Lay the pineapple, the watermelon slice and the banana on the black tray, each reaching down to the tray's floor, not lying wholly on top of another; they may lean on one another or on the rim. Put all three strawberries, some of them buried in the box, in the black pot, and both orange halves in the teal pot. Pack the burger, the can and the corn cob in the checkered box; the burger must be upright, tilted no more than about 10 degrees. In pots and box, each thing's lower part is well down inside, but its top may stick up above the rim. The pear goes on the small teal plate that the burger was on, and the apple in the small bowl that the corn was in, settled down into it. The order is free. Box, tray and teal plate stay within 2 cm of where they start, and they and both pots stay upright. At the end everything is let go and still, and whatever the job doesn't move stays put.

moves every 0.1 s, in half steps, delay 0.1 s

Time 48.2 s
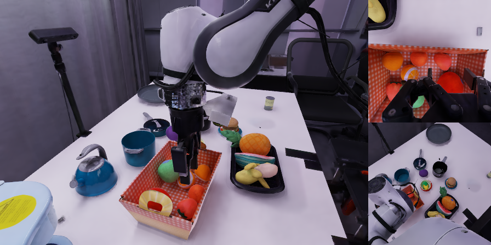C529 R500592347505598482468485407063e597464349

R479610482
R481602487
R483588490
R481578494
R478572495
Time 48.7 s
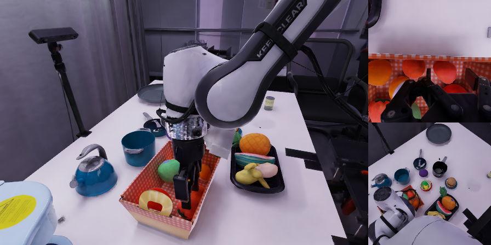C529 R501608344505598481468484407065e591471350

R477560497
R475550498
R474536499
R475526502
R474520504
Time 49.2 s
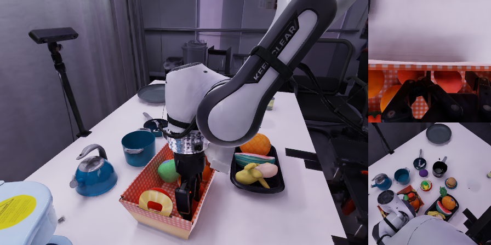C529 R501615343505598481468484407065e589475350

R476518505
R476518505
R477520503
R479516504504500502460
R485510504502500501460
R491504505502500501460
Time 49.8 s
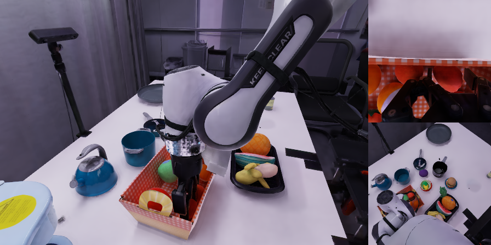C529 R499617343504598482468484407057e588477350

R496500505503500499460
R498498504503500499460
R498500504503500499460
R501500503503500499460
R501500503501500498460
